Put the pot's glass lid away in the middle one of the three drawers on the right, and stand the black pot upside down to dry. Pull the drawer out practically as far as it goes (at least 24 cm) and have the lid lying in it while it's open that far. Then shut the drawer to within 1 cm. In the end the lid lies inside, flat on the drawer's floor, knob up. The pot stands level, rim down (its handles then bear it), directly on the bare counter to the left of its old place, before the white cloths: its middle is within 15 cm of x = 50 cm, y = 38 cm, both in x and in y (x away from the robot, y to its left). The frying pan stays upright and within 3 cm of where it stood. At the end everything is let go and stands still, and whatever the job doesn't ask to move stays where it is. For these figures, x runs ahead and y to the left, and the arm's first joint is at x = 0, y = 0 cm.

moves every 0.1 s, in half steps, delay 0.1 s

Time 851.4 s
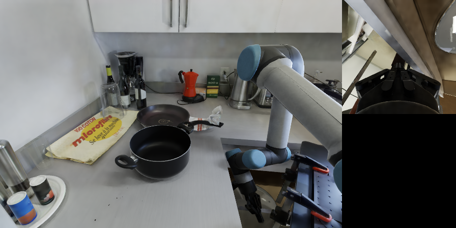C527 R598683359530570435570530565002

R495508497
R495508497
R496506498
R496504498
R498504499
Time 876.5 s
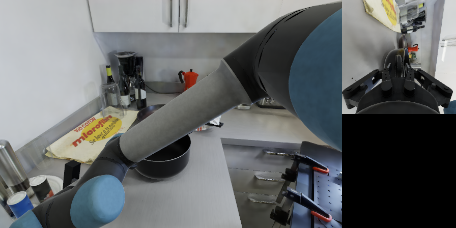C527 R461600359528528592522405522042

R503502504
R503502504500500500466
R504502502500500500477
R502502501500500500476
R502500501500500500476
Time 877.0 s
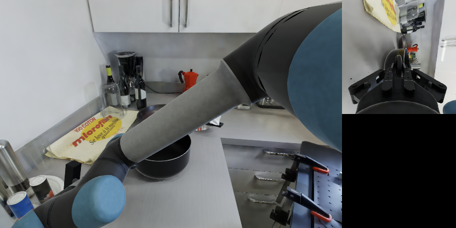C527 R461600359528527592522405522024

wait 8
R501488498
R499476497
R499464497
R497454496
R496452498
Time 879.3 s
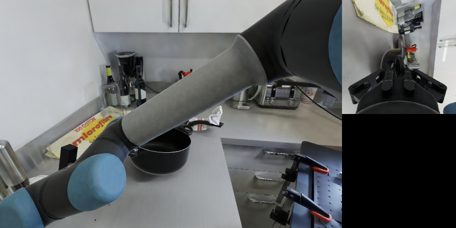C527 R462587359527531591523406525024

R496440494493496510490
R496440494493496510490
R497436492493496510490
R497434492492496512490
R496440494493496510490
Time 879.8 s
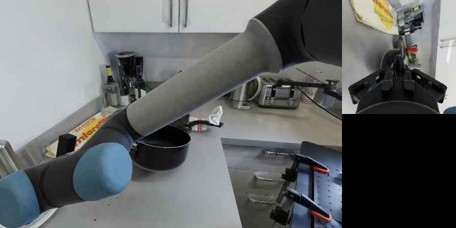C527 R462581358525535590526408529024

R496440494493496510490
R496438494492496512490
R497436492492494512490
R499434493492494512490
R499440493492494512490
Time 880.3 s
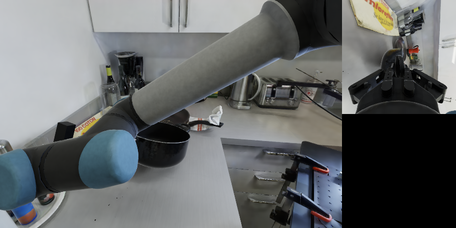C527 R462574357521540589529410534024

R499438493492494512490
R498438490491494513490
R498436490489494512490
R498434490488494514490
R498440490489494512490
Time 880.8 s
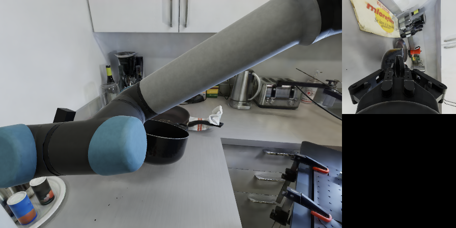C527 R462568356517546587532414539024

R498440490489492512490
R499440488486492513490
R498438486486490515490
R498436486486490515490
R498440486486492513490
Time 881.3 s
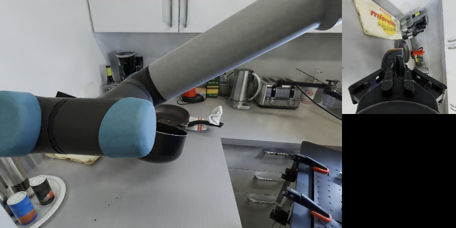C527 R462562354511552584535418546024

R500440487486492513490
R500440487486490515490
R500438487486490515490
R499436484485490517490
R498440486486490515490
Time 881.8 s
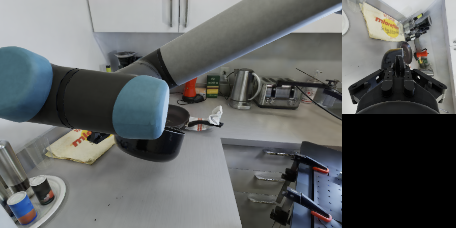C527 R463555353504559580537424554024

R499440484486490515490
R499440484484490514490
R500438482481488515490
R500436482481488515490
R501442485484488514490
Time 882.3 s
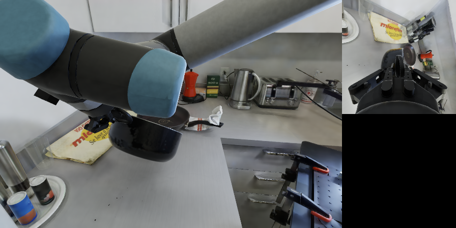C527 R463549350496566575539432562024

R500442482481488515490
R501442480478486516490
R503440477476484517490
R503440477476484517490
R502440474476482517490
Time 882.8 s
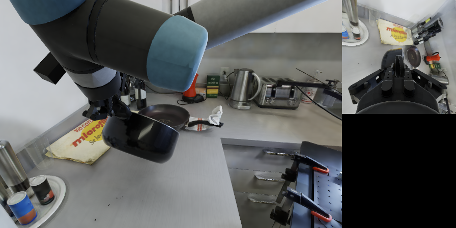C527 R463544348487574566538442572024

R502438474476482517490
R502438474473482518490
R502440474476482517490
R503442472471482517490
R502442470469480516490
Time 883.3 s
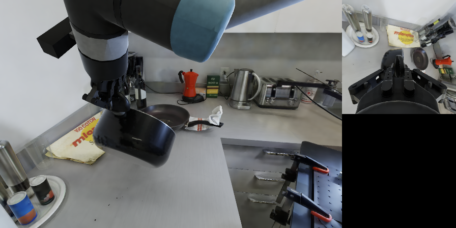C527 R464538344477581554535455582024

R503444468469478518490
R505444464462476517490
R505448460458472517490
R504454466463476515490
R505456464461476514490
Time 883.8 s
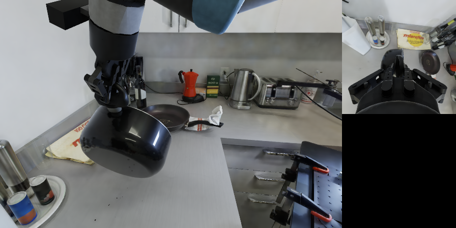C527 R464532339466587535527473592024

R506456462459474515490
R505462469467478512490
R505464469468480511490
R506468471470482510490
R505472473471484508490
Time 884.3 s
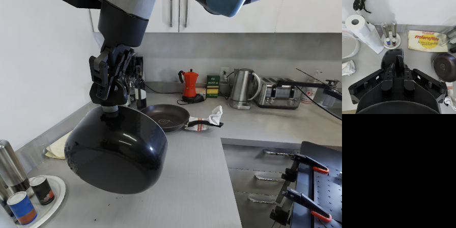C527 R465529335459590513517493598024

R504474475473484509490
R504476479478488507490
R503476481479488505490
R503478481481490506490
R503480481482490504490
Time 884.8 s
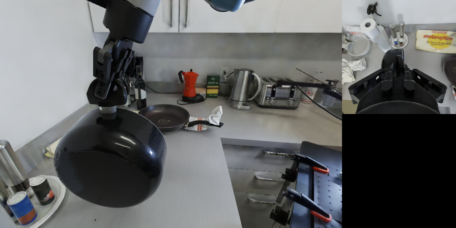C527 R466528332456590498510507599024

R502478483482490504490
R502480483484490505490
R504478484484490505490
R501478485487492504490
R502478487488494505490
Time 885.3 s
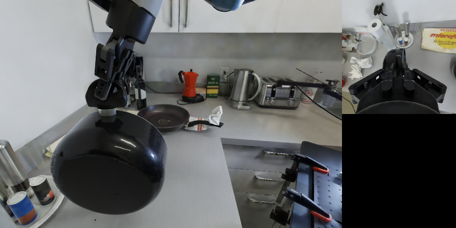C527 R466528330456589487505517598023

R501480489489494504490
R501478489489494504490
R501478489489494504490
R499478488489494504490
R499480488489494504490
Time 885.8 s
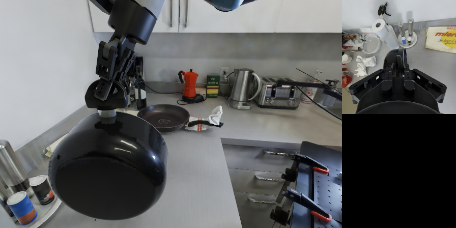C527 R467528328457588480502523597023

R499480488488492505490
R499482488488492505490
R499482488488492505490
R499482488491494504490
R498484490494496504490
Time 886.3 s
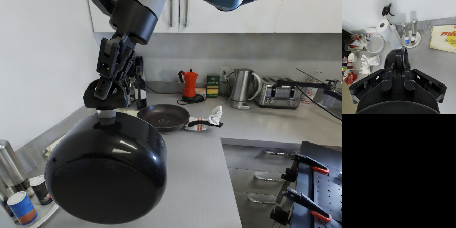C527 R467527327457586473498529596023

R497484492
R496486494
R497486496
R496486498
R498488499
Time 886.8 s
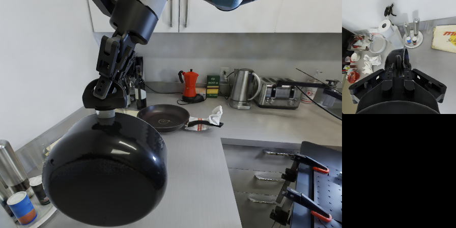C527 R467527326456585471497531595023

R498490499
R500494500
R500496500
hold
hold
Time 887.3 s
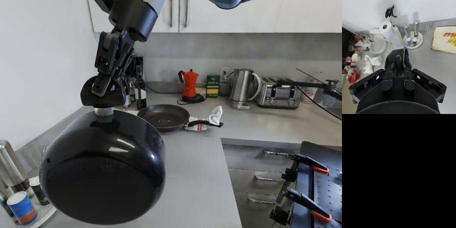C527 R467525326456585471497531595023

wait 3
R503508495487494498490
R504514488475488496490
R505520480462482494490
R506528476452478493490
R505532473445474492490
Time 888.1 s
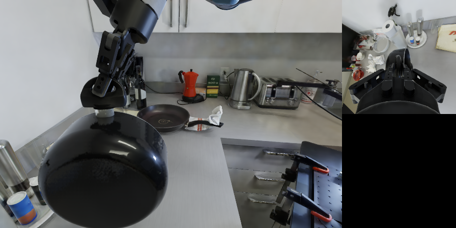C527 R467526324458583462493538592023

R505536473441474492490
R504540475444478492490
R504544479445484492490
R503544481451490491490
R503546486453494492490
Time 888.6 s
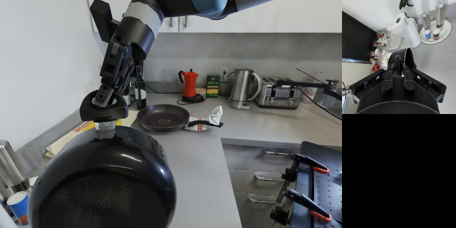C527 R468531320467570436484562577022

R502548487455498491490
R502550487456500489490
R501544489464500491490
R500544491466500492490
R501546494468500493490
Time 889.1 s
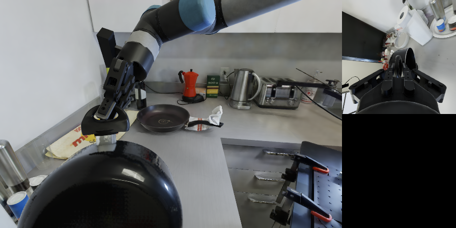C527 R469537318471556422486578561022

R501548494468500493490
R500552496468502493490
R499542497474502494490
R498544499477502493490
R498546499479500494490
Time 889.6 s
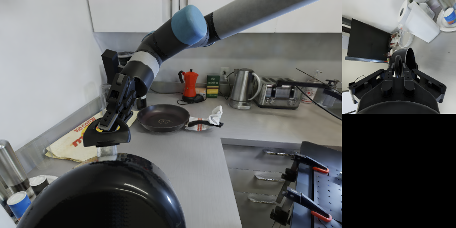C527 R469542317473544415488587549022

R500550500477500493490
R499552502477500493490
R499544502480500495490
R499544506485502495490
R497546510487502495490
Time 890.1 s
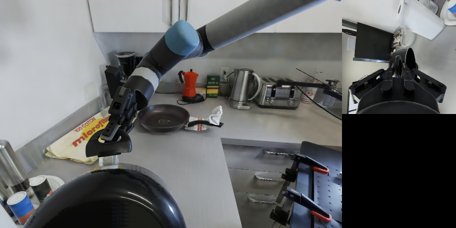C527 R469548317474536410490591539022

R497548514488502496490
R495550518488502496490
R494548521491500495490
R494548526493500496490
R492546529
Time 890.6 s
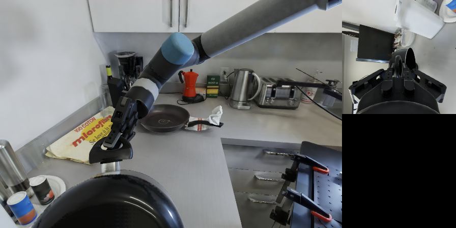C527 R469554319474532409491593535022

R494548530
R495542527
R495542527
R495544527
R496546529
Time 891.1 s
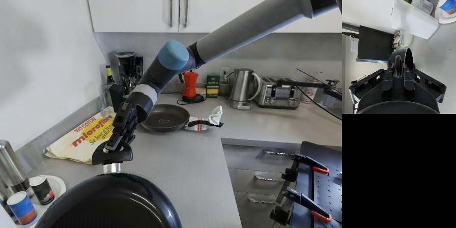C527 R467559323474531408492594534022

R496548529
R498542526
R498544526
R498546526
R497548528
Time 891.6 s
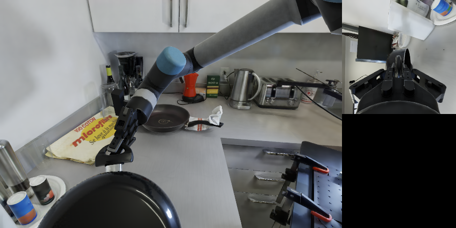C527 R466564327474531408492594534022

R497550528
R497544523
R497546523
R497548523
R497550523
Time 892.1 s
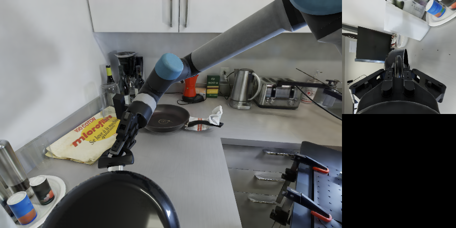C527 R465569331474531408492594534021

R496552525
R498546521
R498548521
R499548520
R498552521
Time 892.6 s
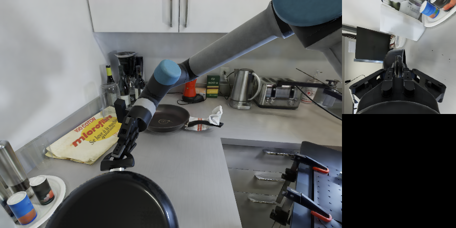C527 R465574335474531408492594534021

R498554521
R499548520
R500550518
R500550518
R500554518
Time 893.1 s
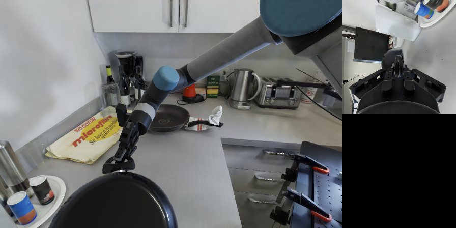C527 R464580338474531408492594534021

R499556520
R499550515
R499552515
R500554513
R501556516
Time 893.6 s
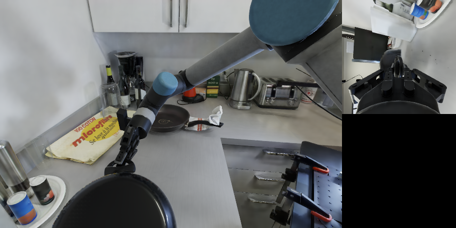C527 R463585340474531408492594534023

R501560516
R502552514
R503554513
R501554512
R501556512500500500490
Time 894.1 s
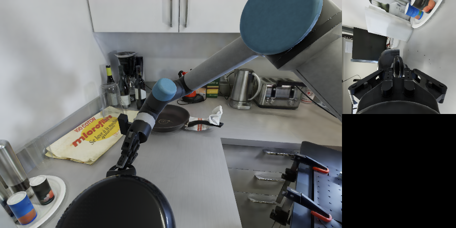C527 R463591343474531408492594534025

R500560513
R501552512
R502554510504500500490
R502554510
R502554510507500499490
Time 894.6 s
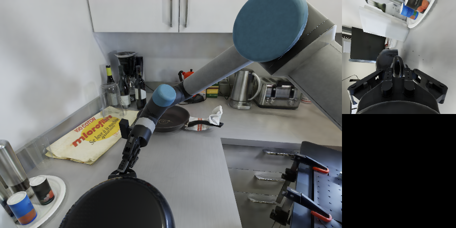C527 R462598345474531409492593535027

R503554508507500499490
R504554506507500499490
R504546505
R505544503506500501514
R506542501507500499508
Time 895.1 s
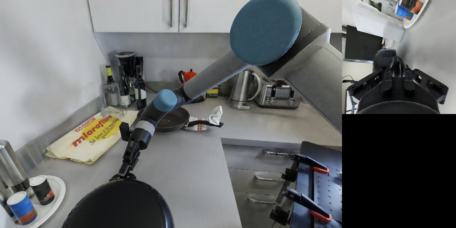C527 R462603346473535410491592539029

R507542499507500499507
R507542499507500499507
R508540497507500499507
R506538496507500499500
R507534495
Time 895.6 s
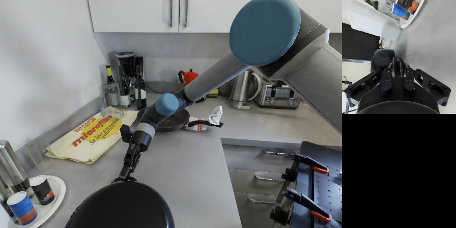C527 R462607347473539412490590543036

R505532494505498498515
R505530494504498500515
R505528494504498500515
R506528492504500500515
R508526493503500499508
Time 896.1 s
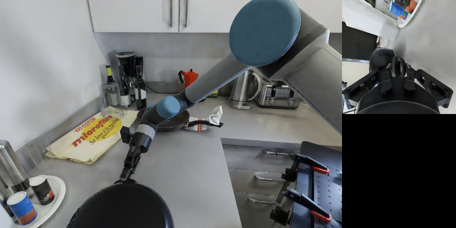C527 R461610347473542414489588546047

R508524493504500497500
R507522495
R505520494504500497500
R505520494
R505520494
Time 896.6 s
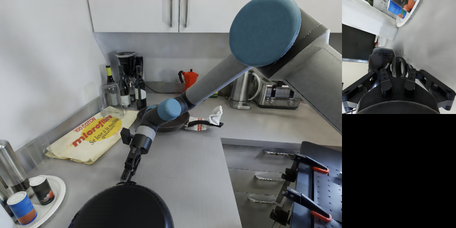C527 R462612347472544415489587549051

R505518494503500499500
R505518494
R505518494503500499500
R505518494
R505518494503500499500
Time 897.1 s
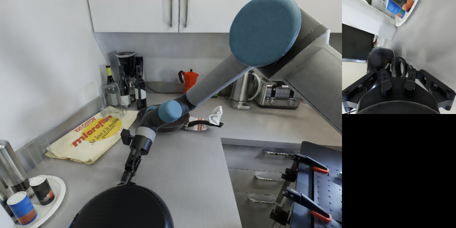C527 R462613347472546416488586550051

R505516494
R505514494
R505512494
R505510494
R505508494
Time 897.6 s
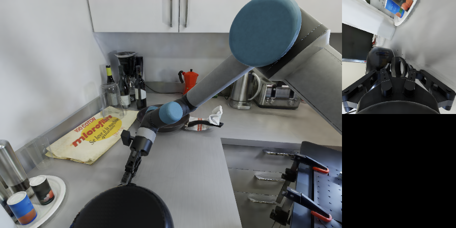C527 R462614347472547416488585552051

R505506496
R502506496
R501504498
hold
hold
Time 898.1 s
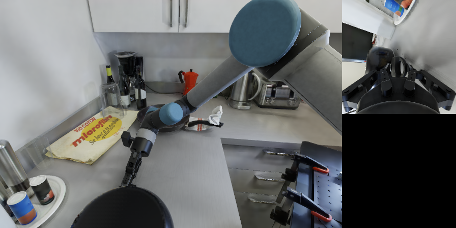C527 R462615346472547416489585551051

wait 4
R495498513
R494498524
R492500534
R491492540504500502500
R493484541
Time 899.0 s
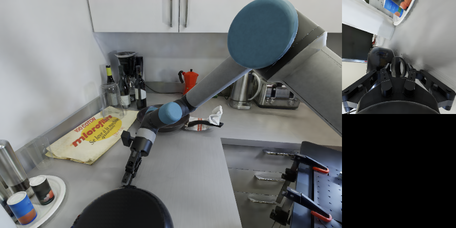C527 R462615348472547416489585551051

R493478541506500501500
R494478538506500501500
R494472533508500502500
R494464529510500503500
R495456527512500504500
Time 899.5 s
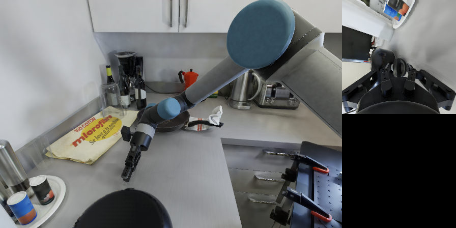C527 R461613353472549417488584553051

R496450525512500504500
R495454522512500504500
R496452521512500504505
R498452517512500504505
R498450517512500504505
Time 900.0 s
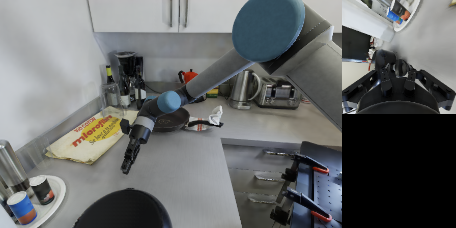C527 R460608356472552420487581557051

R499448515512500504505
R500454513510500503500
R498452513510500503506
R499450511512500504506
R499448511513500502506
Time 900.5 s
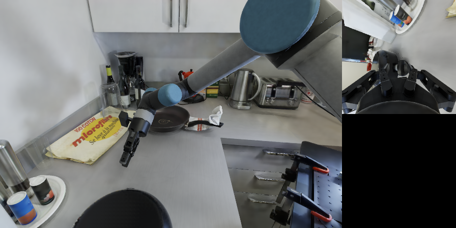C527 R460601358471556422486578561056

R500446509513500502506
R501452507512500504500
R501452507512500504506
R501452507512500504506
R499450506512500504506
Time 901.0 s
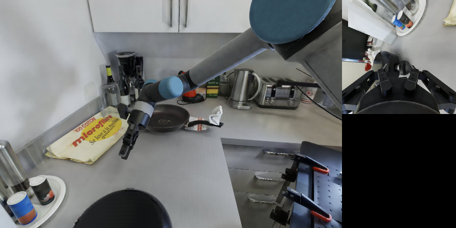C527 R459595359470560426485574565062

R498446508513500502506
R499452506510500503500
R500464504508500502500
R501474503506500501500
R501484503
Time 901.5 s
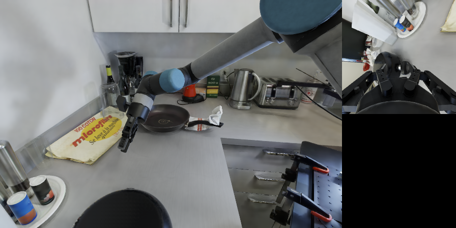C527 R459589360470563429485571569068

R502488501
R500490500
R500492500
R500492500
R500494500
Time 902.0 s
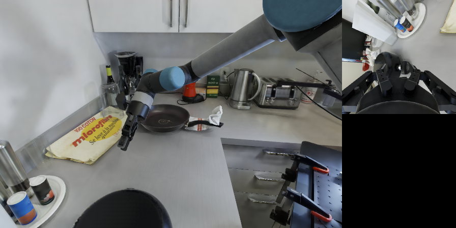C527 R459588360470564429485570570068

hold
hold
hold
hold
hold
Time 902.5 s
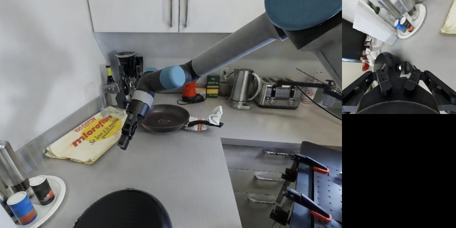C527 R459587360470564430484569570068

hold
hold
hold
hold
hold
